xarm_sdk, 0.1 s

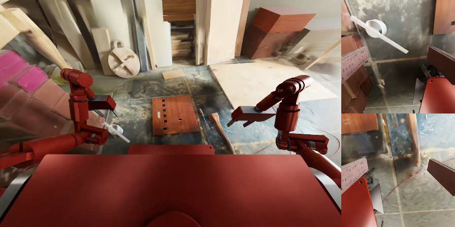R 372 -410 385, 0 1 -100, -1 -100 -1, 94. L 442 406 387, -2 0 -100, 0 -100 0, 94. Base. Camera 115 2 928, 53 0 -85, 0 -100 0
right.set_servo_cartesian([372.2, -410.1, 385.1, -179.6, 0.0, -0.7])
right.set_gripper_position(850)
left.set_servo_cartesian([441.5, 405.8, 387.3, -179.8, 1.3, -0.2])
left.set_gripper_position(849)
base.move(0.0, 0.0, 0.0)

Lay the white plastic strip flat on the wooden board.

left.set_servo_cartesian([441.6, 406.0, 387.5, -179.9, 1.2, -0.1])
base.move(8.4, -4.9, 0.2)
